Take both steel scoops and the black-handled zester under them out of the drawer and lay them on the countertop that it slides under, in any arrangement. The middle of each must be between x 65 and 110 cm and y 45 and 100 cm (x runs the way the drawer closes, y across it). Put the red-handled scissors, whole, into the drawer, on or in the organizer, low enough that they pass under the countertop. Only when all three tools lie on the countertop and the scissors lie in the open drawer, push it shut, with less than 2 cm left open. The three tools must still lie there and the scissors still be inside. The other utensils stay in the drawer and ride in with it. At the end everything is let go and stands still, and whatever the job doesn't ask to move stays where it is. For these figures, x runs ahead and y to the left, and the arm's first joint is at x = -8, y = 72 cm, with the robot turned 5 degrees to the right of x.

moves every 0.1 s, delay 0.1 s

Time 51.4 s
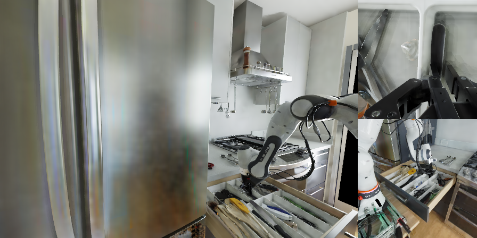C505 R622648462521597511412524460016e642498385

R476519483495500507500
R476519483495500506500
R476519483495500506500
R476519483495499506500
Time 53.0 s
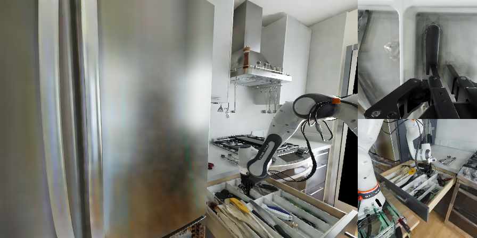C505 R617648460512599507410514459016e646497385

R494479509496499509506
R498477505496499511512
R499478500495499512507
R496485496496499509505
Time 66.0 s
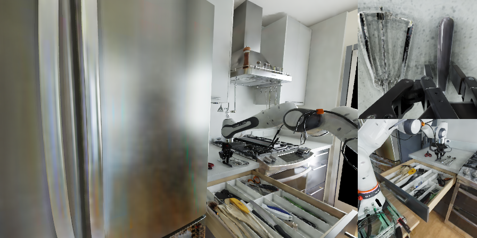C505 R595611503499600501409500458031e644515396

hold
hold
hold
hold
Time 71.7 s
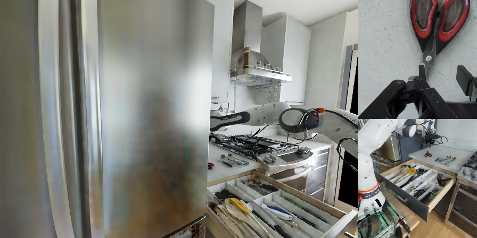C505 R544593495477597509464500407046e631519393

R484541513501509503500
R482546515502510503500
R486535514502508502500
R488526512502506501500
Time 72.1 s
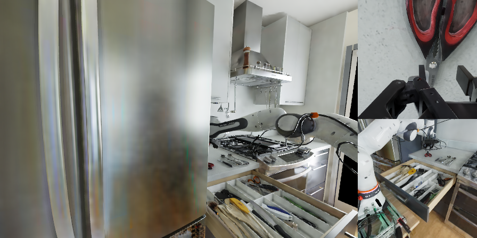C505 R540605497474596510458498409046e629525395

R491518511502505500500
R493512510502504499500
R493510509502504499500
R495507508501503499500
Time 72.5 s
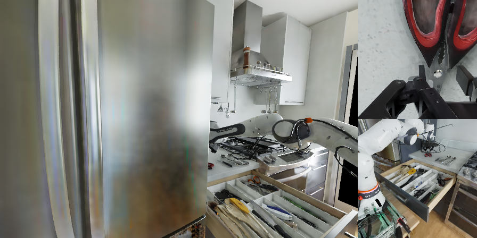C505 R538611498473596511457498410046e627531396

R496505507501503499500
R498502506501503499500
R500501504501503498500
R500501503501502498460
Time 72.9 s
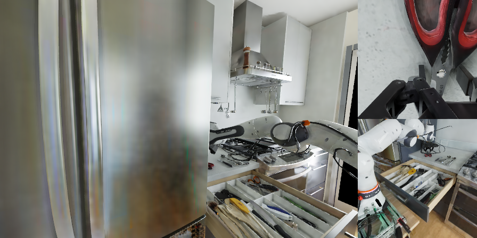C505 R537612499472595512456498410046e626533396

R500501502500502498460
R500502502500502498460
R500502500500502498467
R500503499499502498476
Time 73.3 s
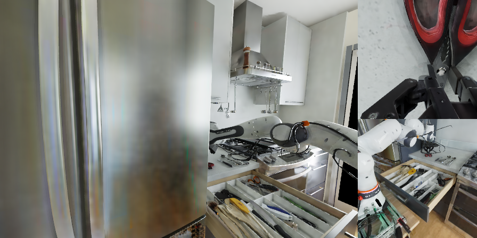C505 R537611500473595514455500411024e625534396

R501503498499501499476
R501503498499501499476
R501503498
R501503498
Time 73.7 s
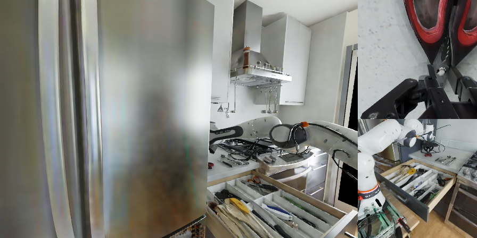C505 R536611500474596514454501411024e624535395

R501503498
R501503498
R501498498
R502494498
R505481496
R509469494
R513461491
R517456488
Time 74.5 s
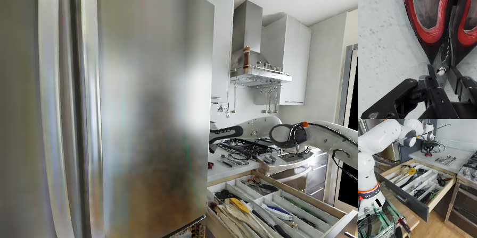C505 R537609501475596514454501411024e625533395

R516463486
R513473485
R508482485
R505487485497499501490
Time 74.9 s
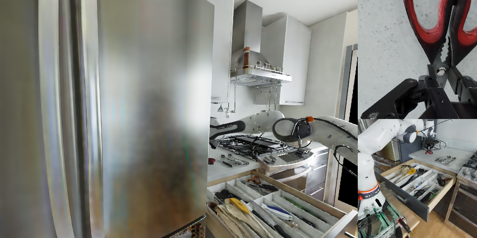C505 R540603501476596515453502412024e627527395

R503488487498499501490
R503489488
R502494488
R500502488
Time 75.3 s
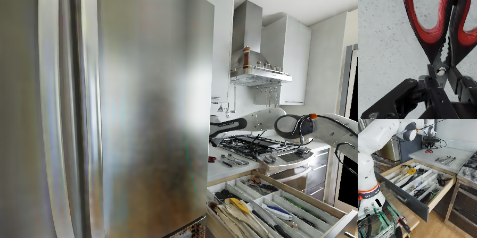C505 R541597500474596515453501412024e629523394

R498510489
R497513493
R497510497
R498505501
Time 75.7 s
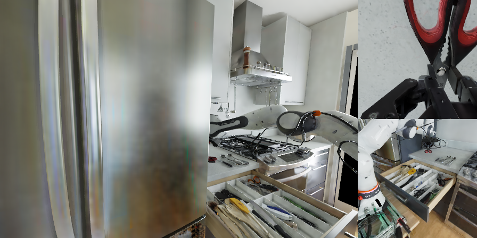C505 R541599496475596513454500411024e630520394

R499501504
R500499505
R500499504
R499499504
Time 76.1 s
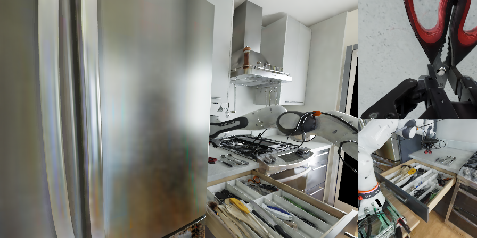C505 R541600497475596513454500411024e630520394

R498499503
R498499503
R498500502
R498500502
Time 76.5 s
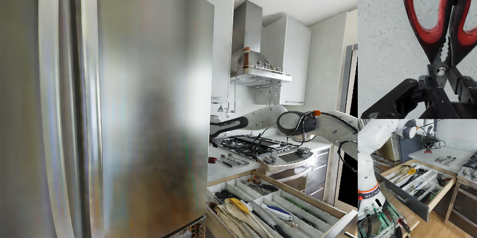C505 R541599497475596513454500411024e630520394

R498501501
R498502501
R499502500
R499502500
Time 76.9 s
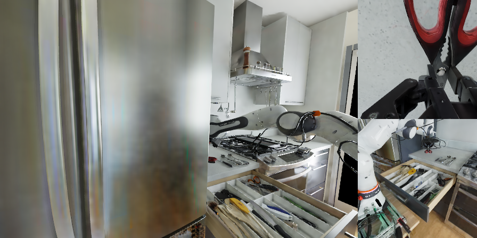C505 R541599497474596514454500411024e630521394

hold
hold
hold
R502500499
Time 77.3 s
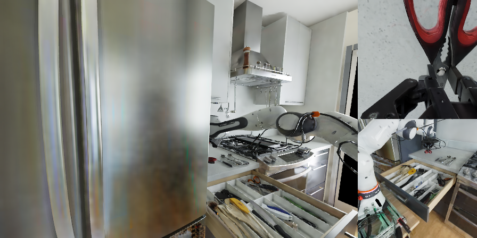C505 R540600498474596514454500411024e629521394

R502500499
R502500499
hold
hold
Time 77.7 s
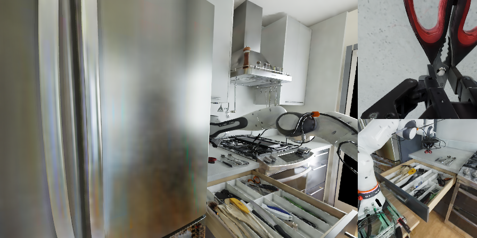C505 R540600497475596513454500411024e630521394

hold
R507500496
R512500492500502500490
R524500483500504500490
R535500475500506500490
R539498471499507500490
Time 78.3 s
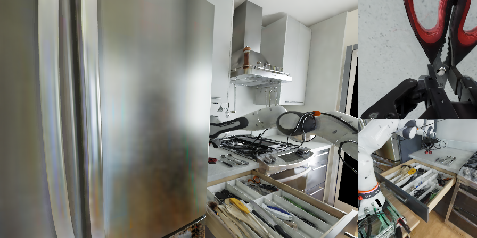C505 R543601497475596514453500412024e632518393

R545497464499509500490
R547496458499509500490
R549497454499510500490
R539497459499508500490
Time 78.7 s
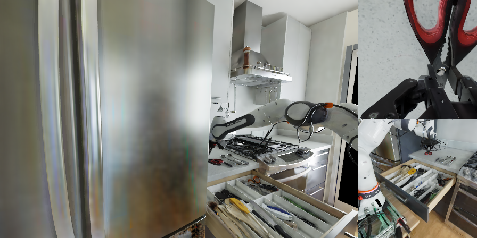C505 R554601491476596514448500415024e639507390

R540497458499508500490
R541498458500509500490
R544498456500510501490
R537498461500508501490
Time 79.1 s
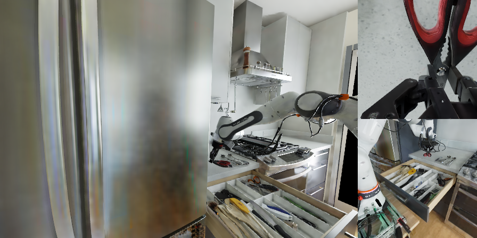C505 R564601484478596515443500418024e644497385

R539497460500508501490
R540497459501509501490
R543498456501510501490
R535498461501508500490
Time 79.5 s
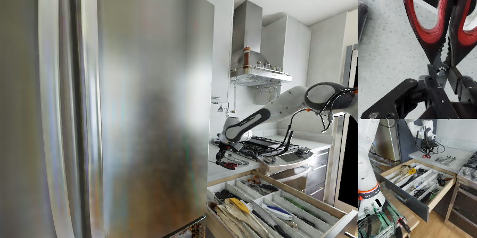C505 R574601477479597516438499422024e648490378

R536498460501508500490
R537497459501508501490
R542498457501509501490
R536498463501508501490
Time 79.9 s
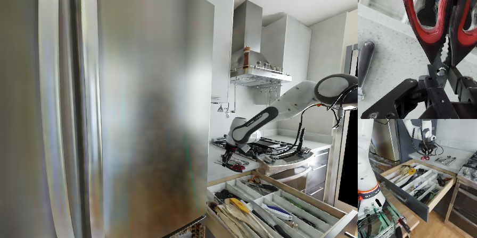C505 R583602470480597516433499426024e651484372

R538499462501508500490
R539499461501508500490
R542501458501509500490
R535500464502507500490
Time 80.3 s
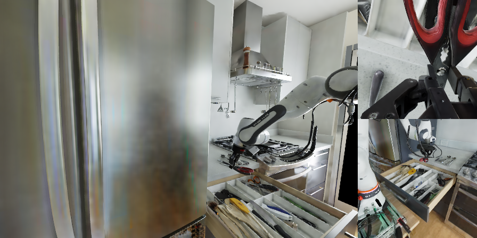C505 R593602463482597517427498431024e653479365

R537506466502507499490
R539513468501509499490
R543519469500511499490
R535516474501509499490
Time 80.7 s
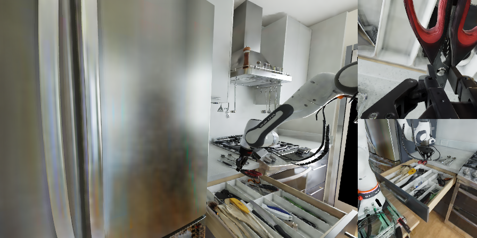C505 R602605457484597517423498436024e654476360

R533522481500511499490
R530528486500512498490
R531536489499514498490
R522531491500511498490
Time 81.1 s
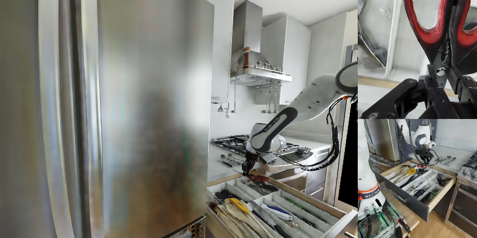C505 R612611454488598516417499444024e655476361

R516537496499510499490
R511541500498510498490
R510546504498510498490
R503548513496509498490
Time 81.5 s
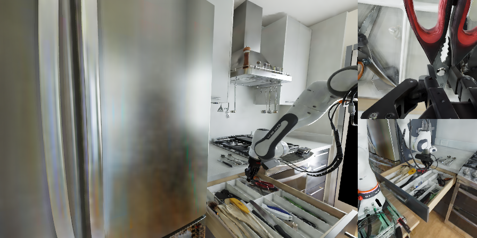C505 R618621454492599514412500452024e655480367

R497547520495507498490
R493541522495505498490
R491536520494504497490
R491530517494503497490
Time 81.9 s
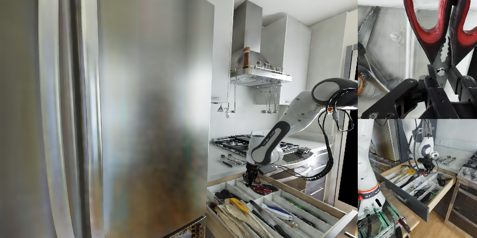C505 R617633460495599509410499456024e653487377

R491525513495502497490
R492521510496502497490
R495516506497502498490
R497514503
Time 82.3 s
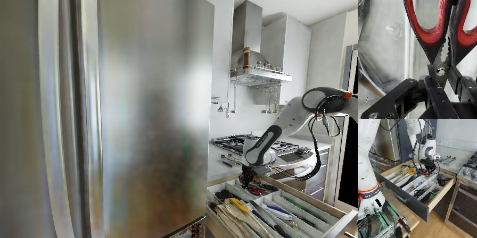C505 R615638464497600505410499457024e651493383

R499513500
R500513498
R500513497
R499512497
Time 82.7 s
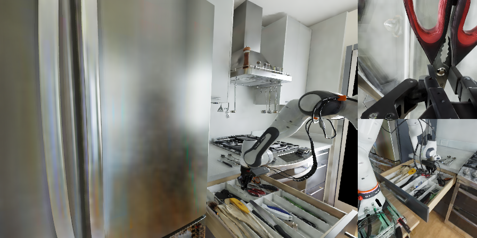C505 R615641466497600504410499457024e651496386

R499511496
R499510496
R499507496
R499505496
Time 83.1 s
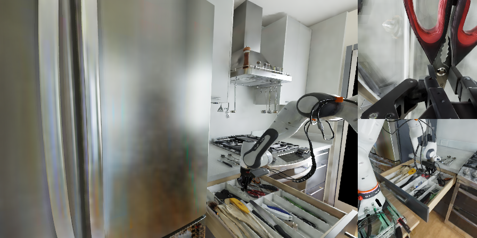C505 R615643466497600504410499457024e650498387

R499504496501501499518
R499503496501501499518
R499503495500502499518
R499503495500502500510
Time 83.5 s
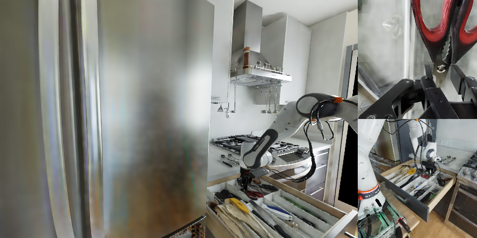C505 R614644466498600504410500457040e650498387

R500503496
R501502496
R501501497
R501500497
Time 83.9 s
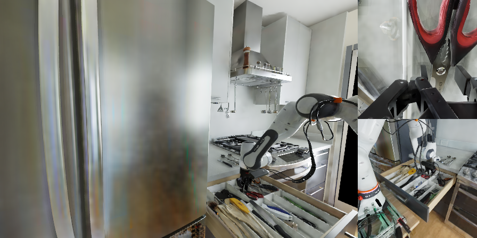C505 R614644465498600504409500459042e650498387

R500500498
hold
hold
hold
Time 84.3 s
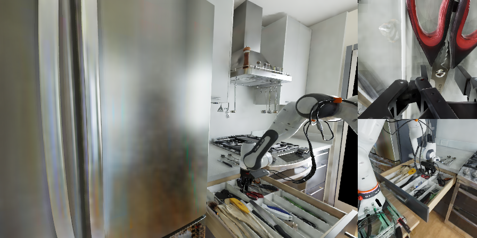C505 R614645465498600504409500459042e650498387

hold
hold
R501498500
hold
hold
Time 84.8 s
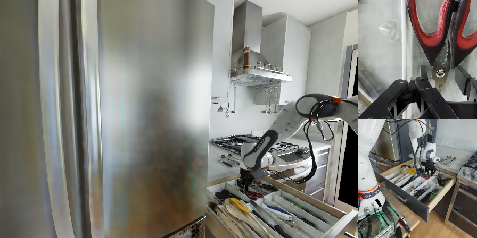C505 R615645465498600504409500459042e650498387

hold
R499498499
R499498499
R499498499
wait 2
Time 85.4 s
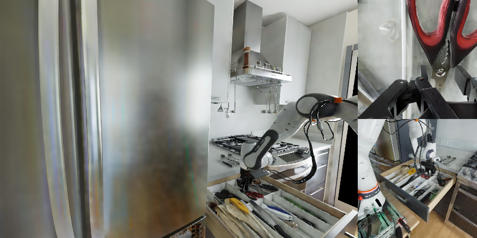C505 R614644465498600504409500459042e650498387

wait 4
R501494499
R501487498
R504467494
R507450490
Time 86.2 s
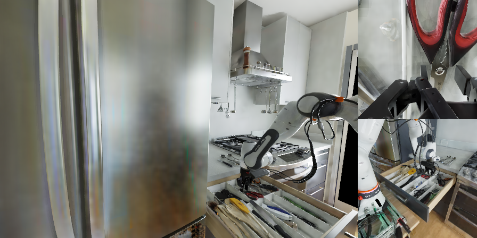C505 R614642465497600505409499459042e651495385

R520441477
R532439466
R540452459497499499492
R543467456496499499492
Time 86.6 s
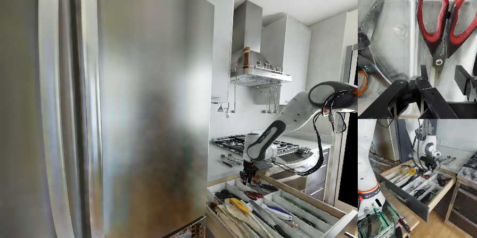C505 R621626461498600506409501459039e655486375

R541478457496500499494
R528487466497500500500
R526488469497500500495
R526487470498500501495
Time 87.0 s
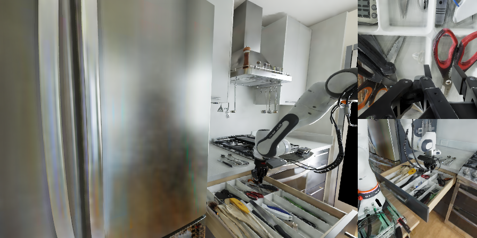C505 R633621450500600504409502459033e658478364

R530486469
R525487476498500501500
R526486475499499501495
R526486474499499501495
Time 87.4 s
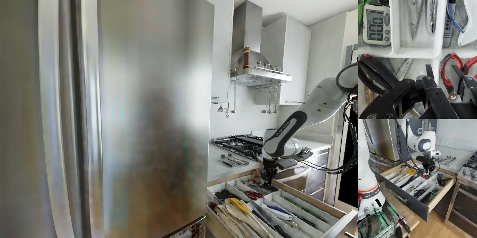C505 R642618443501600502409501459027e659474357

R530486471
R524487477
R527487476
R529487475499500501500
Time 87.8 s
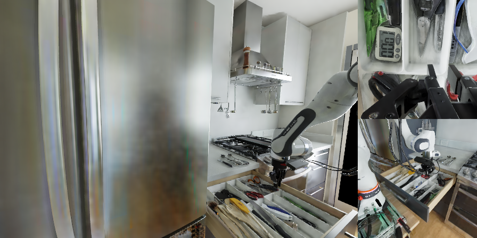C505 R650616435501600501409501458023e660471349

R533488472
R526489478
R527489476499500502492
R528490475499500502492
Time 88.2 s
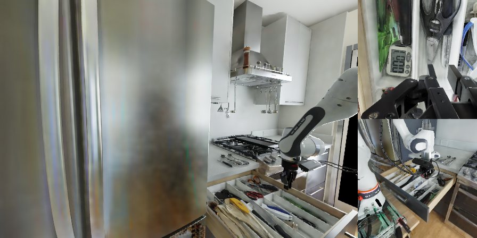C505 R660614427501600501409502458022e660469342

R532490472499500502494
R526491478
R526491477
R527491476
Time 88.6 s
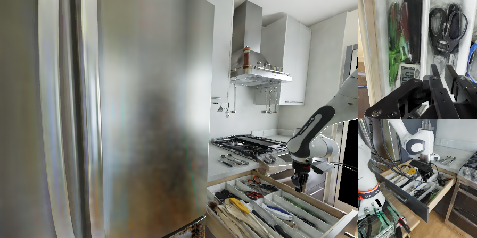C505 R669613420502600500409502458015e660468335

R531492472
R525493478
R526493478500500502493
R528494477500500502493
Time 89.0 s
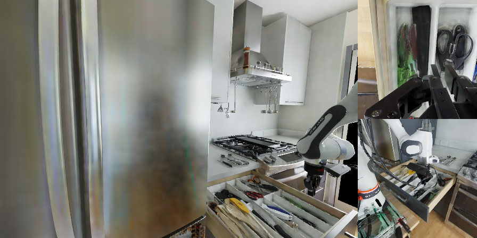C505 R678613412502600500409501458014e660468329

R532495474500500502495
R527495479
R529495479
R531496478
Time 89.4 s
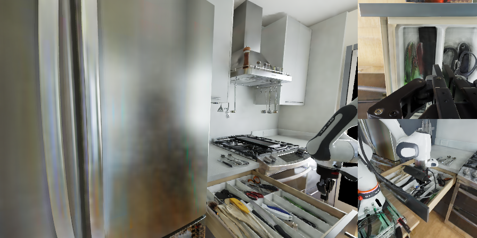C505 R687613404501600499409500459008e660467324

R536497474
R529496480
R530496480501498500493
R529496481501498500493
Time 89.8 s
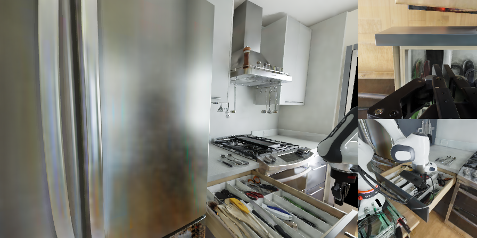C505 R696614396500600499409500459007e660468320

R530497481501499500495
R528497484
R522496489
R519496492
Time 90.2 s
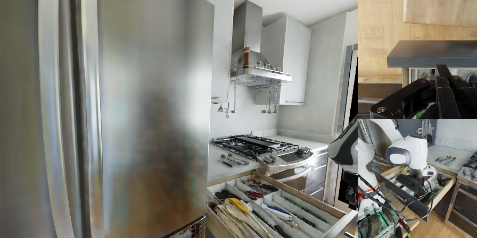C505 R703614389501600498409500459001e660468318

R517496494501499501490
R516497495
R515497496
R514497497
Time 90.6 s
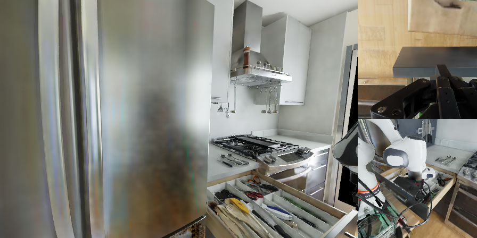C505 R706614387500600499409499459000e660468317

R513497497
R513497497
R512497498
R510497500
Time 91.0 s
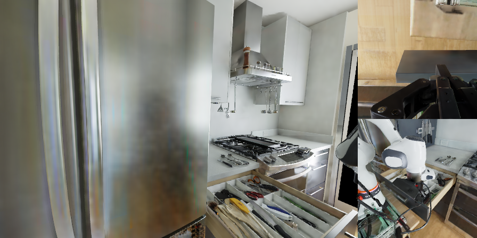C505 R708614385500600498409499459000e661468317

R508497501
R507496502
R507496502
R507496502
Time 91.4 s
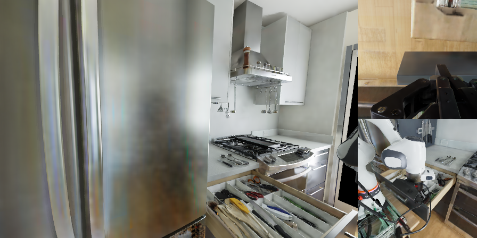C505 R708614385500600499409499459000e661468316

R507496503
R505497503
R504498504
R502499503
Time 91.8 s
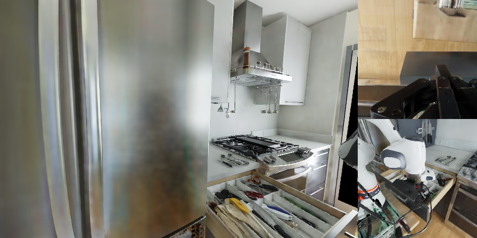C505 R710613385500600500409500459000e661468316

hold
hold
hold
R498501500
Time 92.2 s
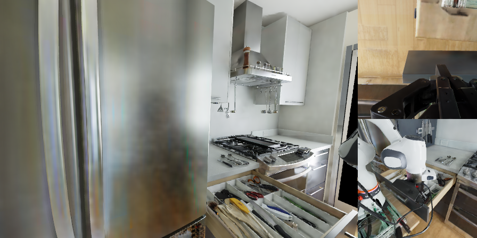C505 R710613385500600500409500459000e661468316

hold
hold
hold
hold
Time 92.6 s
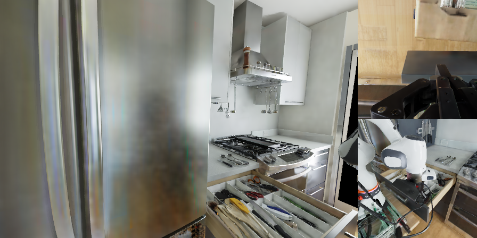C505 R710613385500600499409500458000e661468316

hold
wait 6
R500505500
R500510500
R500524500
